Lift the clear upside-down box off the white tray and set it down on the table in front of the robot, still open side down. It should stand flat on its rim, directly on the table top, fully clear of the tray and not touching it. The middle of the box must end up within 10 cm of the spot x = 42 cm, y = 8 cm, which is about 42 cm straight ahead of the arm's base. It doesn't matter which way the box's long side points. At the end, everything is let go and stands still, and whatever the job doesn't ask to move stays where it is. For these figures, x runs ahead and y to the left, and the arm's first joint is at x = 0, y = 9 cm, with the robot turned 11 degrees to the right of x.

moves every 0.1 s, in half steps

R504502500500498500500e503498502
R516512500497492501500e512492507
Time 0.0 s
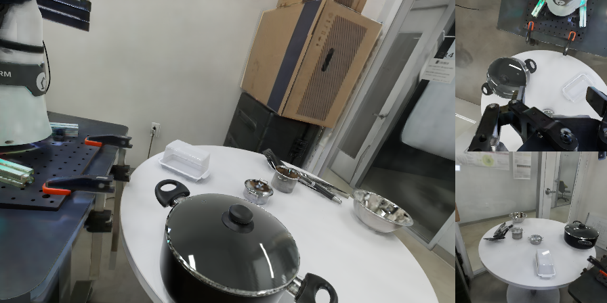C521 R471462389496596473455522587082e368406352

R536524502494482503500e529484514
R560542504490468506500e548474525
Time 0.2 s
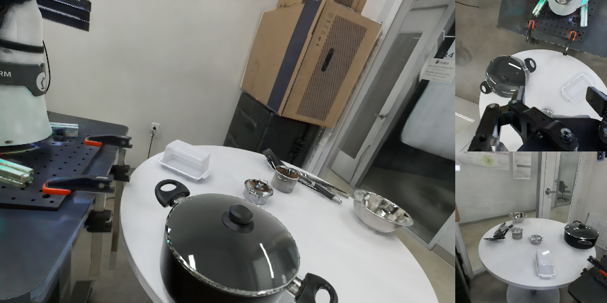C521 R473464389496596473451522585082e370405352

R582560506483456509500e571466536
R602580508479444513500e591460546
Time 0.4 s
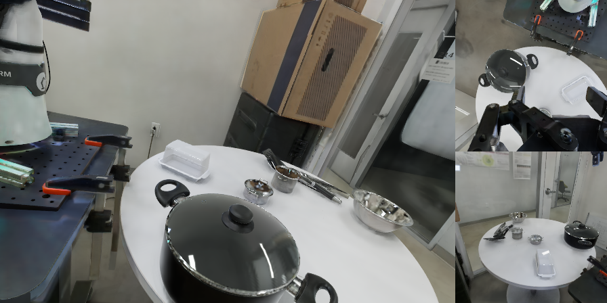C521 R478468390498595469442524578082e374403354

R614598510477434519500e611458555
R621618514477424524500e629460560
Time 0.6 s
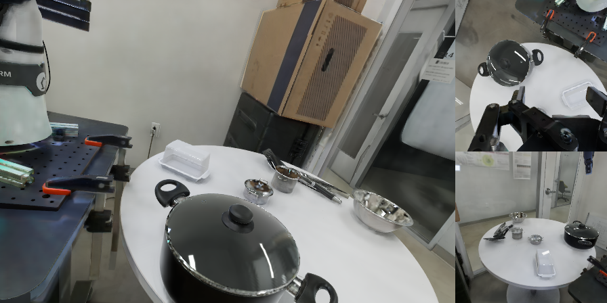C521 R486475391500593464429525566082e381400357

R622636520479414529500e643466560
R617652528481406533500e656476558
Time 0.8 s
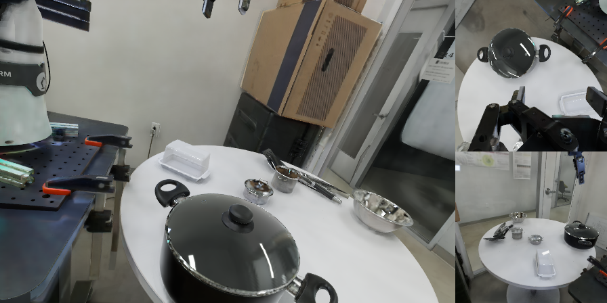C521 R494486393502591459415523547082e391398361

R607668539484398539500e665486554
R591682550489394542500e672500550
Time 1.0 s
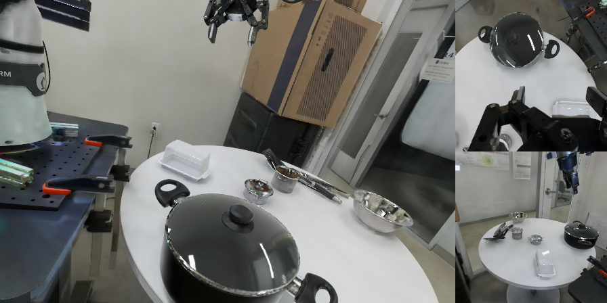C521 R501498396504590457404515523082e402396365

R573694561495390545500e675512545
R554702570500388548500e674526538
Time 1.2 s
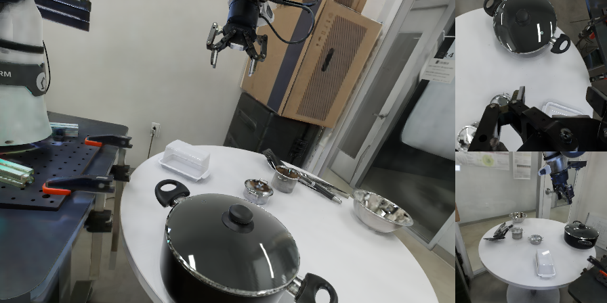C521 R505509399505590457400507502082e412396368

R530704580504386549500e671538532
R506700589511388548500e663550525
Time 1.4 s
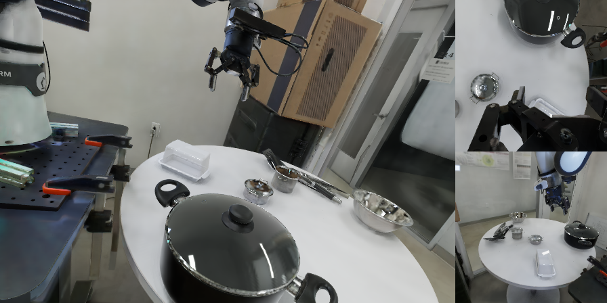C521 R507529406506591459406492467082e427399371

R486688596518392545500e655558515
R471672599523400543500e644564507
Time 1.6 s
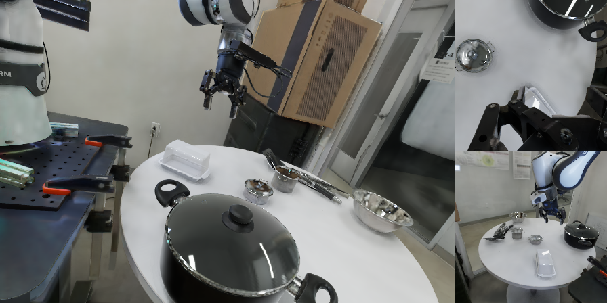C521 R505543413506593465420483442082e438403373

R457652598528408539500e629566500
R451632597528416535500e615566497
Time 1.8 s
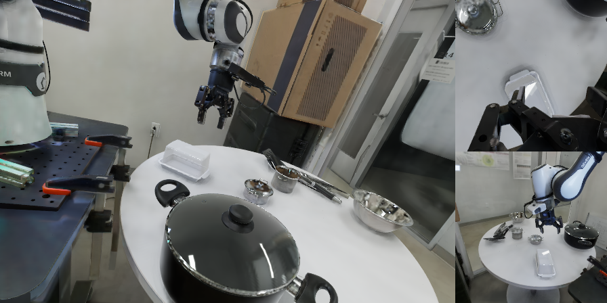C521 R500555420503596472438480425082e447408373

R451608589530428529500e598564494
R455584578528440523500e581556491
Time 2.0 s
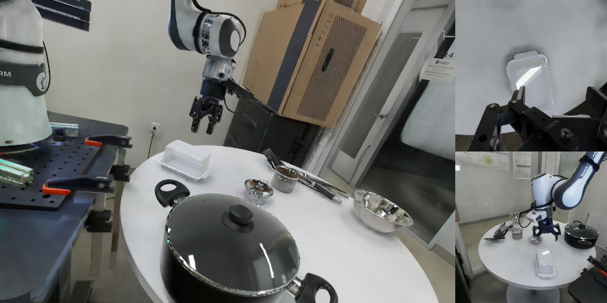C521 R495563426500598479454481413082e453412373

R468560564524452518500e563546490
R483538546519466511500e544534491
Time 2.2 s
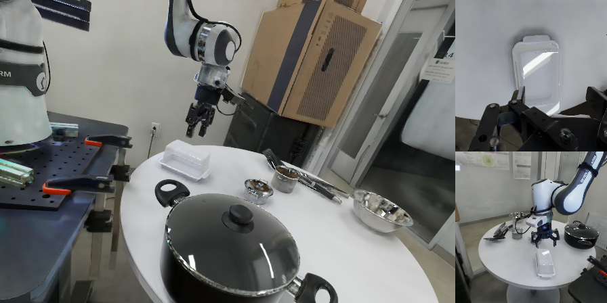C521 R491568430497599484465483408082e458415373

R499518530513480505500e527520490
R510506519508488502500
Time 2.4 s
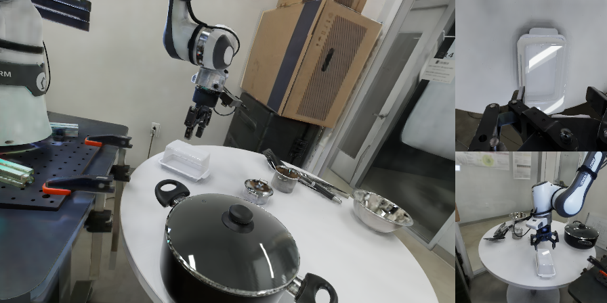C521 R490570431495599486469485406082e460417373

R514498512504494500500
R516496509504494498500
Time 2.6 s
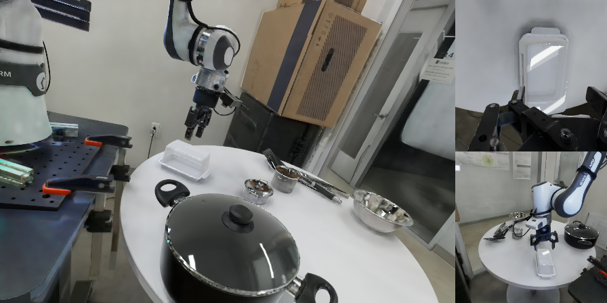C521 R490570432495599486470485406082e460417373

R514496508
R513496505
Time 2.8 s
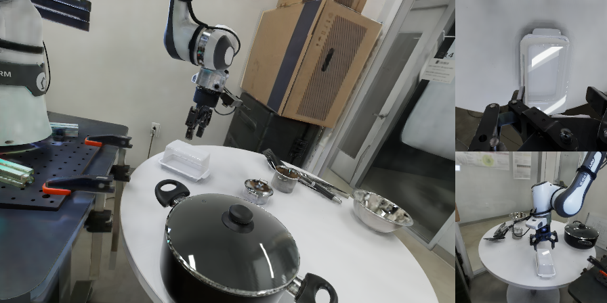C521 R491570432496599486470486406082e460417373

R510498506
R507498504
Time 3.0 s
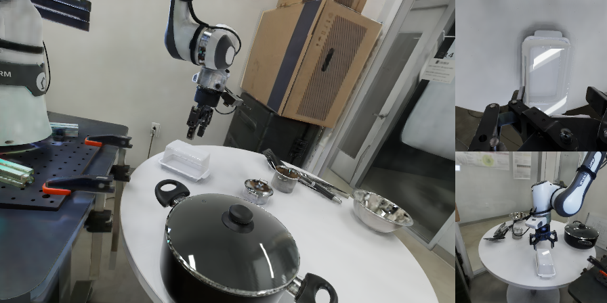C521 R492570433497599487471486405082e460417373

hold
hold
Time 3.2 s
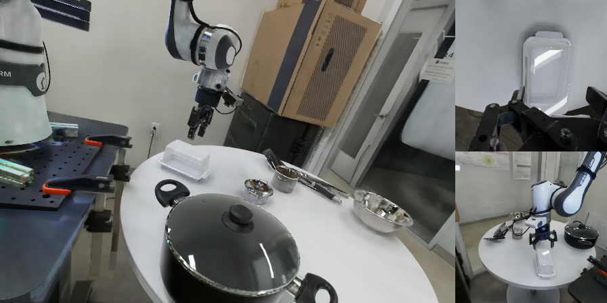C521 R492570433497599487472487405082e460417372

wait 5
R496510502
R492522507
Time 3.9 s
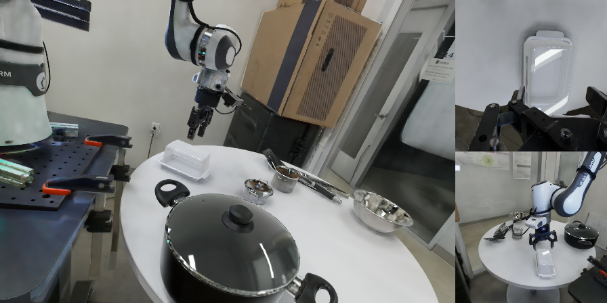C521 R492570433497599488472487405082e461418372

R490532510
R490540510499504502500
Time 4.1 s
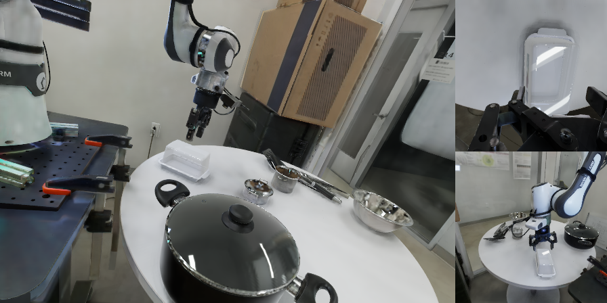C521 R491572434496599488473487404082e462419373

R492542509
R498544508
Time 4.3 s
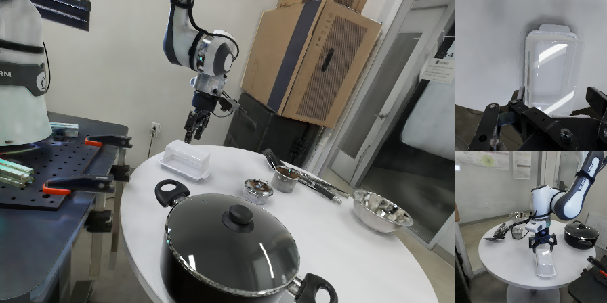C521 R490575434495599488473487404082e464421373

R501540505
R502536504497504498500
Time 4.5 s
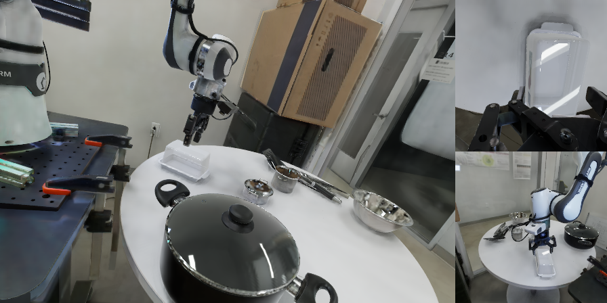C521 R490577435495599488473487405082e465422374

R503530502498504496500
R503524499498504496500
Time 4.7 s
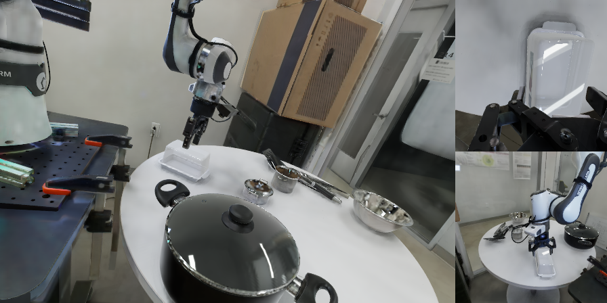C521 R489579435494599488473487404082e467424375

R503518495498504496500
R502512489498504496500
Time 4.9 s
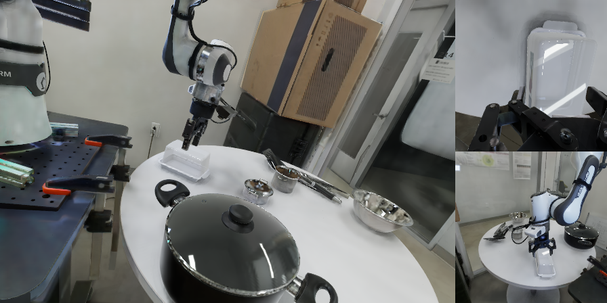C521 R489580434494599488473487404082e467425375

R501508487498504496500
R500506484498504496500
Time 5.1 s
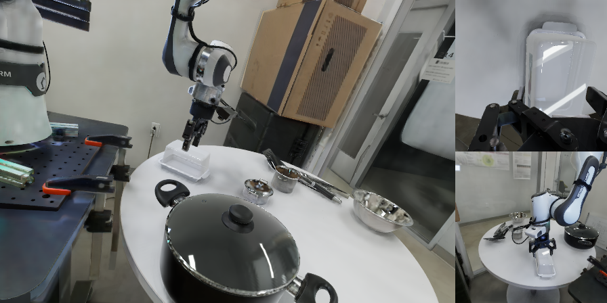C521 R490581434495599488473487404082e467425375

R496504484498504496500
R494504483498504496500
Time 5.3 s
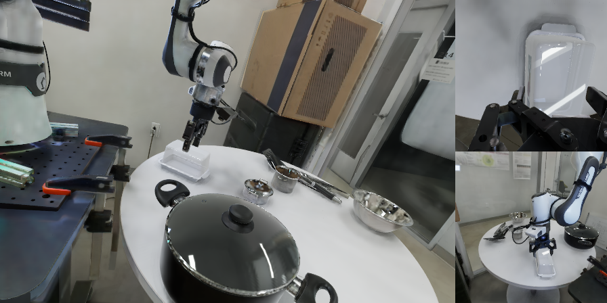C521 R490581433495599489473488404082e467425375

R493502484497504498500
R492500486497504498500
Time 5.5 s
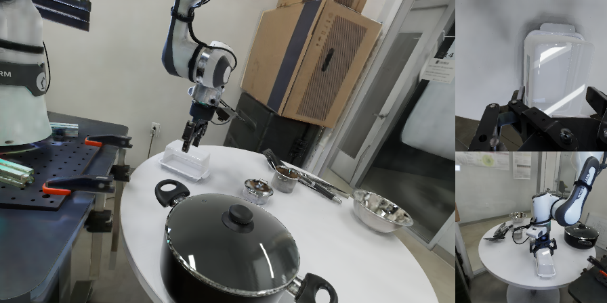C521 R490581433495599488473487404082e468425375

R494500487498504496500
R494500487498504496500
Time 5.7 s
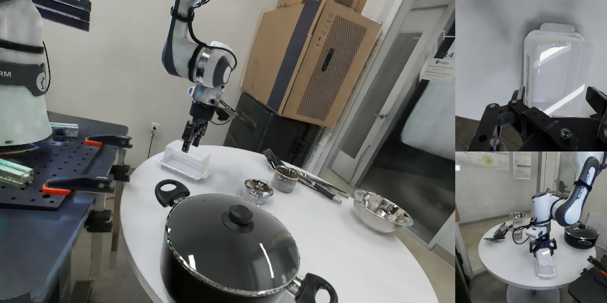C521 R490581433495599488473487404082e468425375

R495500488498504496500
R494498490497504498500
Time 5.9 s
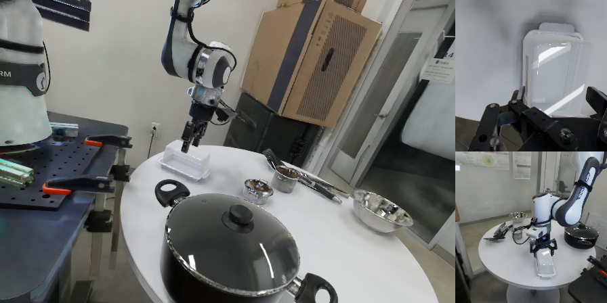C521 R490582433495599489473488405082e468425375

R496498491
R497496494
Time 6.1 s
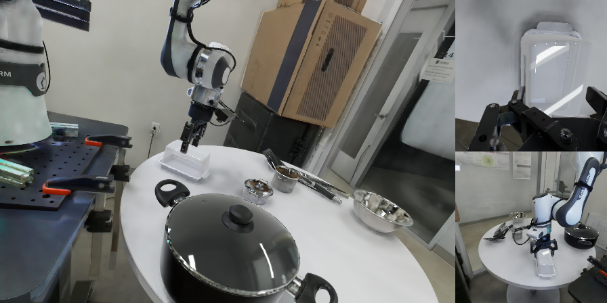C521 R489582432495599488472487405082e467425375

R500494496
R502492497
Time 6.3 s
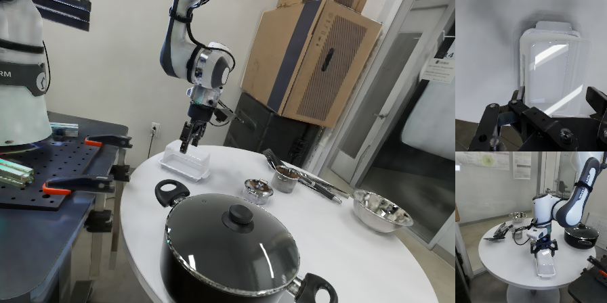C521 R489582432495599487472487405082e467425376

R502492497
R501494498
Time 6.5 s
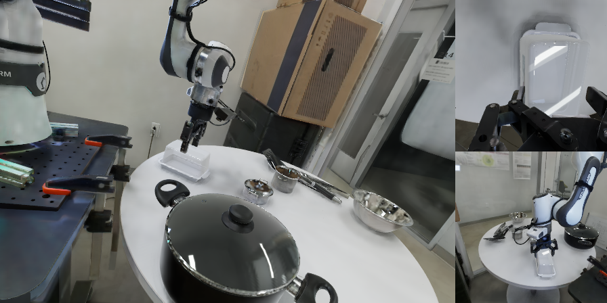C521 R489581432496599487472487405082e467424376

hold
hold
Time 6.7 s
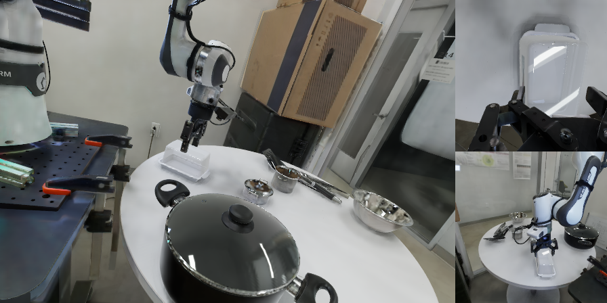C521 R489581432496599487472487405082e466424376

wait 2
R498506499
R499508497
R499514497
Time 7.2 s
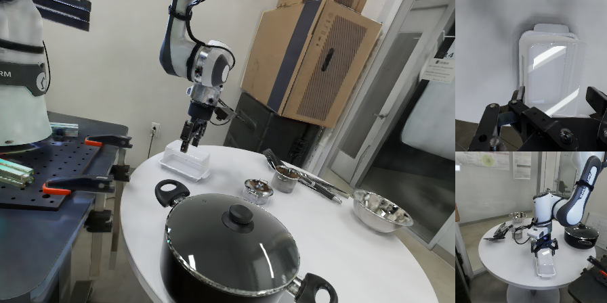C521 R489581431496599487471486405082e466424376

R498518499
R499522502
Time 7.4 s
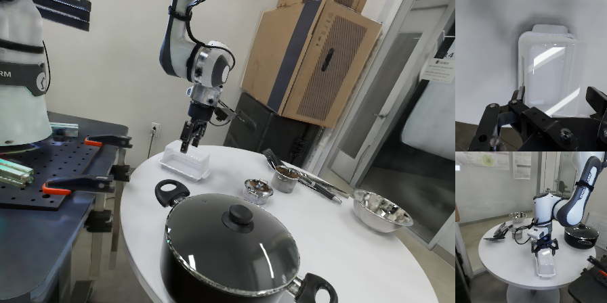C521 R489582430496599487471486405082e466424376

R498524503
R497524505505500499500
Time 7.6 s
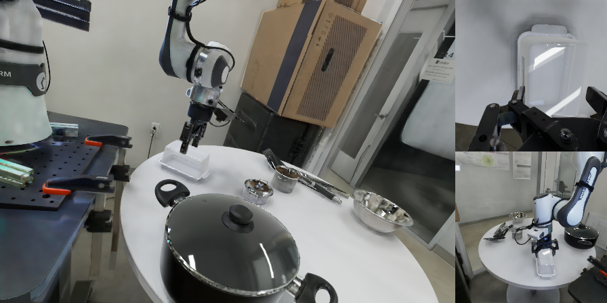C521 R489582430496599487471486405082e466424376

R499522506511500497500
R499520506515500497500
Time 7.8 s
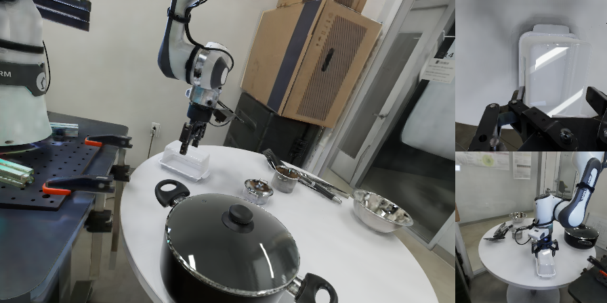C521 R489583431497599489471489405082e466424377

R499516506518500497500
R499512506518500497500
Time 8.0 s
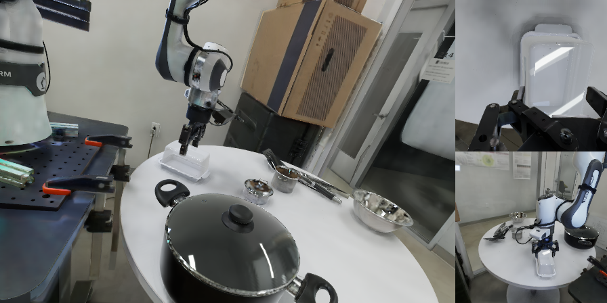C521 R489583431499600493470493405082e467425376

R499510506518500497500
R498508503513500498500
